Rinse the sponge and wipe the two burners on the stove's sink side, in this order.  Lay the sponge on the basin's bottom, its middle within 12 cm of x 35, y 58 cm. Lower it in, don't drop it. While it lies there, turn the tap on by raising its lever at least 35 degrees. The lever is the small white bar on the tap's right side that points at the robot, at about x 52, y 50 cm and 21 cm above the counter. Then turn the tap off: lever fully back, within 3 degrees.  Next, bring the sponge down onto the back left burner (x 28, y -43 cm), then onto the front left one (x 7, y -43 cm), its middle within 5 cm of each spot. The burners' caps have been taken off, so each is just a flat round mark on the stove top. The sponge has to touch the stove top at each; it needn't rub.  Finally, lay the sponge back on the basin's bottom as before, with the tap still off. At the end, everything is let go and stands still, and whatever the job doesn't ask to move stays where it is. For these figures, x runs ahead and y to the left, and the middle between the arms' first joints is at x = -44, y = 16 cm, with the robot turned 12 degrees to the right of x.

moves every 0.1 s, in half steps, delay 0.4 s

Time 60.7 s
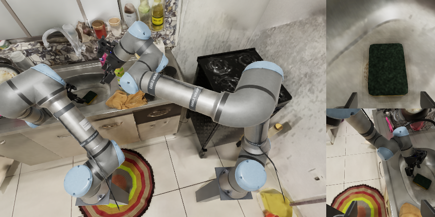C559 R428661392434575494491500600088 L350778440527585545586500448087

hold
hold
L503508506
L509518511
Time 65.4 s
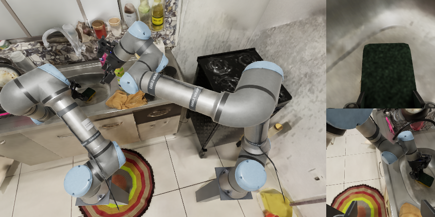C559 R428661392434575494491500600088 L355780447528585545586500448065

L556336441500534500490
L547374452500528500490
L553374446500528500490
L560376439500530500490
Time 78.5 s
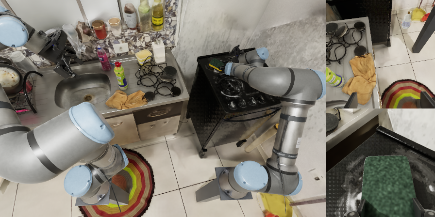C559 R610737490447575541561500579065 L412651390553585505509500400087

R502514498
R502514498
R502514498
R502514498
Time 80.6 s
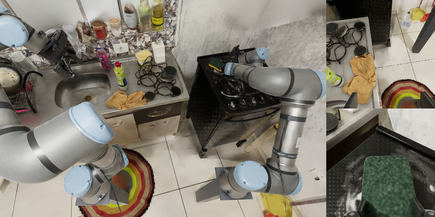C559 R610737490447575541561500579065 L412651390553585505509500400087

R507476479
R504484484
R503492490
R503496496
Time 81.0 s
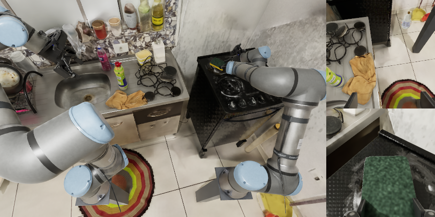C559 R610732487447575541561500579065 L412651390553585505509500400087

hold
hold
hold
R508502483
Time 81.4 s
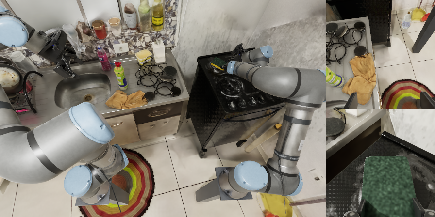C559 R611729485447575541561500579065 L412651390553585505509500400087

R524510437
R545522371
R562530304
R566536259
R551528299
R540526304
R527520342
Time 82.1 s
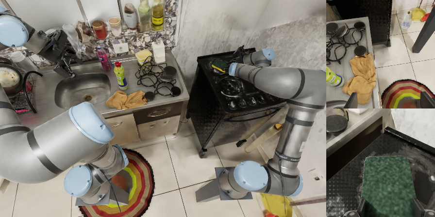C559 R614730478447575541561500579065 L412651390553585505509500400087

R517514387
R509510429
R505506460
R502502482
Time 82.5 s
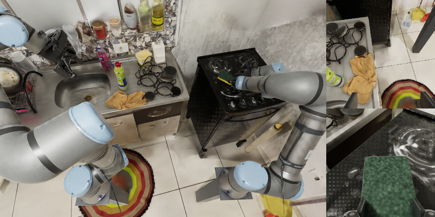C559 R621734453447575541561500579065 L412651390553585505509500400087

R501502492
hold
hold
hold
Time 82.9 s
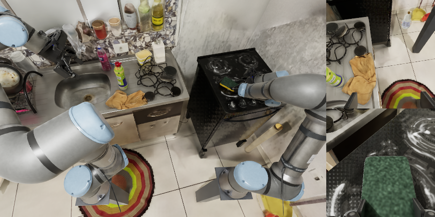C559 R622735442447575541561500579065 L412651390553585505509500400087

hold
R500504502
R500506502
R500508502
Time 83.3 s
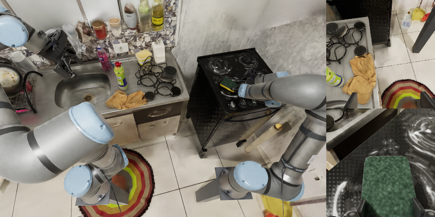C559 R622735441447574541561500579065 L412651390553585505509500400087

R500510500
R498512500
R498512500
R498512500
R498512500
R498512500
R498512500
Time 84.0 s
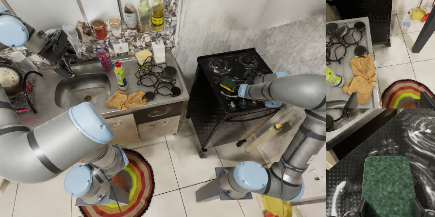C559 R622736441447574541561500579065 L412651390553585505509500400087

R498514500
R498514500
R498514498
R498514498
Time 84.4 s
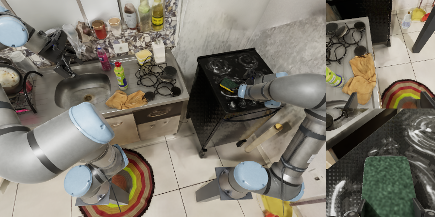C559 R622737441447574541561499579065 L412651390553585505509500400087

R500500500
hold
hold
R500496500
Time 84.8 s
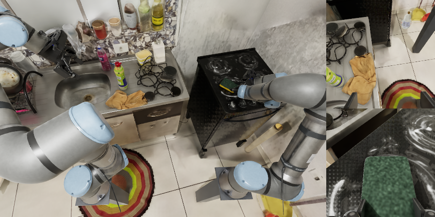C559 R622738441447574542561499579065 L412651390553585505509500400087

R502494500
R502496500
R502496502
hold
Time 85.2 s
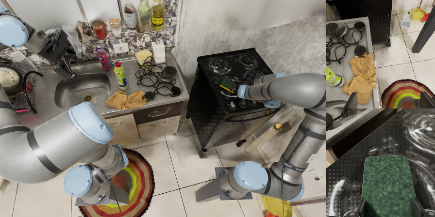C559 R622738441447574541561500579065 L412651390553585505509500400087

R500490502
R498484500
R490468499
R482456496
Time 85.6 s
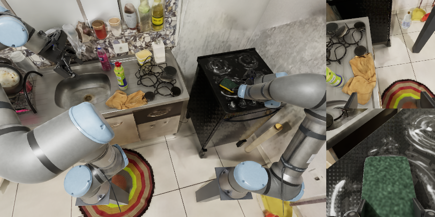C559 R622737441447574541561500579065 L412651390553585505509500400087

R474452495
R469454492
R473464492
R477472493
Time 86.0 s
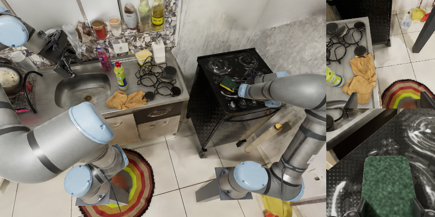C559 R622735441447574541561500579065 L412651390553585505509500400087

R484482496
R490490497
R494496499
R496500499
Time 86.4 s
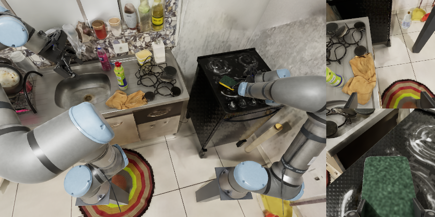C559 R619730441447574541561500579065 L412651390553585505509500400087

hold
hold
hold
hold
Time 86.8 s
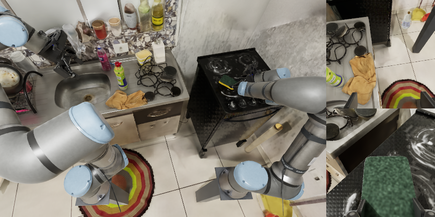C559 R618728440447574541561500579065 L412651390553585505509500400087

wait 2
R489496505502498500490
R459488519502494500490
R410474541500488498490
R348454565500480498490
R279434582500472498490
R310442568500476498490
R255426567500472498490
R200410558500466498490
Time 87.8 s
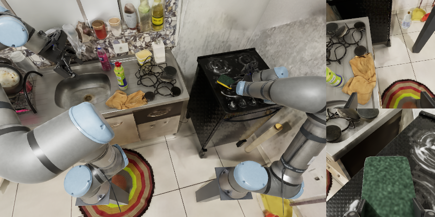C559 R613727442447574540560500580065 L412651390553585505509500400087

R248424542500472498490
R311442528500478500490
R263426511500474500490
R189402490500466500490
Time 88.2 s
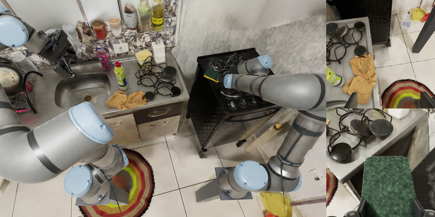C559 R588720451443575534551499586065 L412651390553585505509500400087

R227414487500472500490
R290432485500478500490
R243416456500474500490
R305434462500480500490
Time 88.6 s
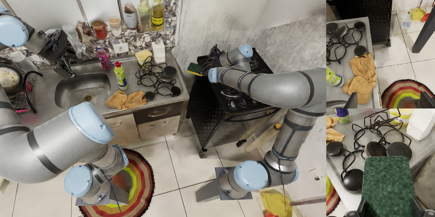C559 R559712455440575527540500591065 L412651390553585505509500400087

R220404423500470500490
R279422435500476500490
R212396390500470500490
R280418409500476500490
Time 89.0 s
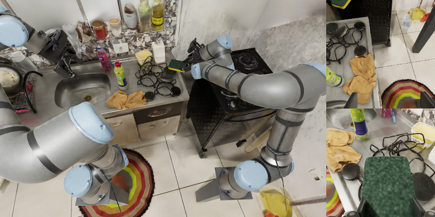C559 R528702453438576520530500595065 L412651390553585505509500400087

R230396362500470502490
R295420388502478502490
R256400345502472502490
R316424377502480502490
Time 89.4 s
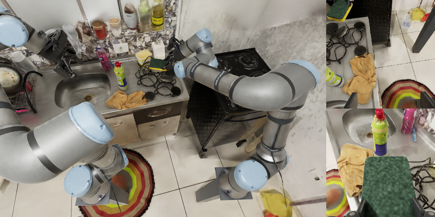C559 R498692444436576512519500598065 L412651390553585505509500400087

R291408340500476502490
R345430375500482502490
R329418344500478502490
R331414331500478502490
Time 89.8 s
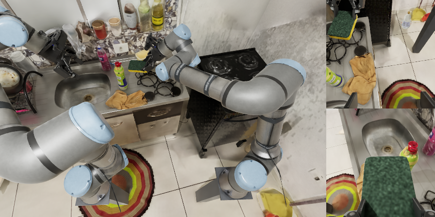C559 R469682430435576505508500600065 L412651390553585505509500400087

R369430364500482502490
R382434368500484502490
R413450398500488502490
R441464428500490502490
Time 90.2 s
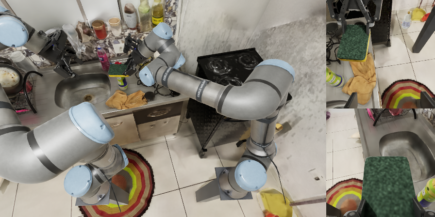C559 R448673413434575500499500600065 L412651390553585505509500400087

R464476455500494502490
R481486477
R491490489
R497494496
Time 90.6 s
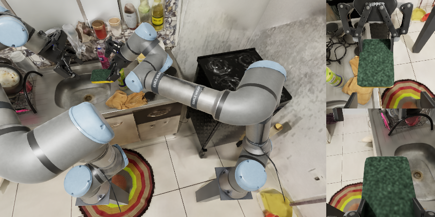C559 R433665396434575495492500600065 L412651390553585505509500400087

R498494498
R498496500
R500496500
hold
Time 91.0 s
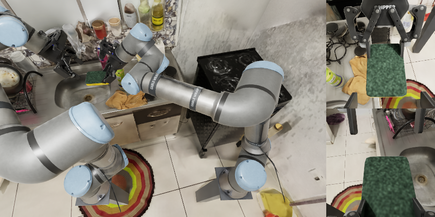C559 R430663392434575493490500600065 L412651390553585505509500400087

hold
hold
hold
R492486501
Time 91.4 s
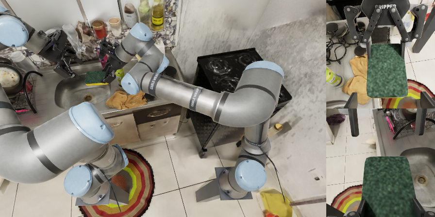C559 R429663392433574493490500600065 L412651390553585505509500400087

R484472500
R474456501
R466446500
R464448499
R464448499
R468454498
R472462498
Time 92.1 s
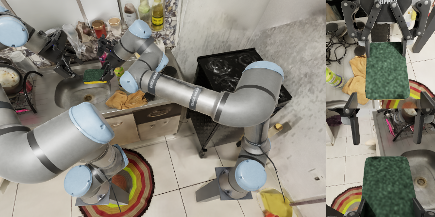C559 R428660392433574493490500600065 L412651390553585505509500400087

R480476499
R486488500
R492496501
R496502499
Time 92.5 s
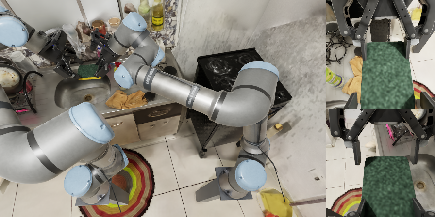C559 R424652392433574493490500600065 L412651390553585505509500400087

R498504500
R498504500
R500504500
hold
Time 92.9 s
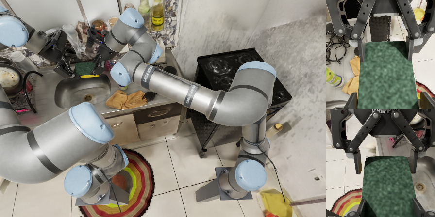C559 R422649392433574493490500600065 L412651390553585505509500400087

hold
L500498500500500502460
L500498500500500502460
L500498500500500500460
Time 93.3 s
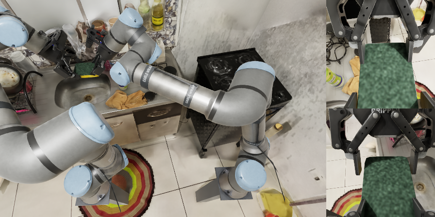C559 R422649392433574493490500600065 L412651390553585505509500400087

hold
L500498500500502500460
L502500498500502500460
L502500498500502500460
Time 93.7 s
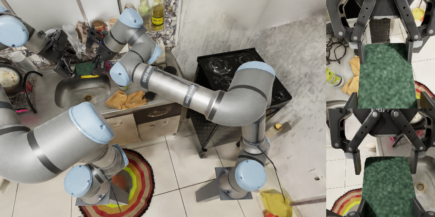C559 R422650392433574493490500600065 L412651390553585505509500400079

L502500498500500500460
hold
hold
R502496502502500500523
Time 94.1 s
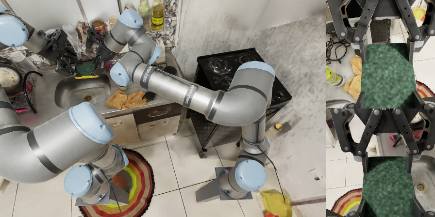C559 R422650392433574493490501600065 L412651391553585505509501400065

R502496502502500500523
R506492503502500500523
R512486504500500500523
R526470503500500500521
R540454503500500500505
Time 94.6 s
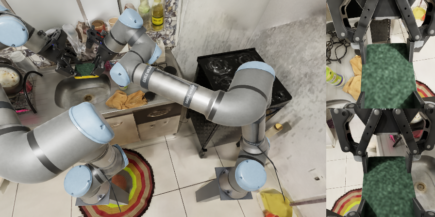C559 R422650392433574493490501599065 L412651391552585505509501400065

R546446504
R550442505
R540450505
R532460504
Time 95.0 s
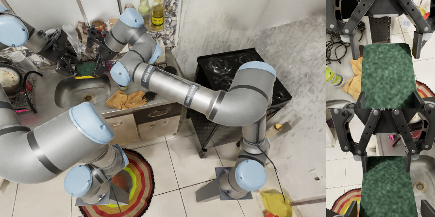C559 R422650392434574493490500600088 L412651390553585505509501400065

R520472503
R512480502
R508486501
R504490501
